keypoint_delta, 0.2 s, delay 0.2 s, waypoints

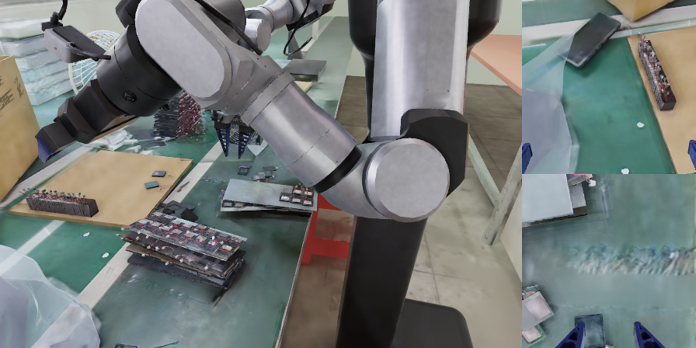R -71 395 809, -9 97 -20, -95 -3 31, 33. L -274 216 483, -76 57 32, 39 1 92, 103. Camera 461, 0 49 87, 100 0 0

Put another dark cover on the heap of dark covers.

R515510518510502507500503506 L500500501
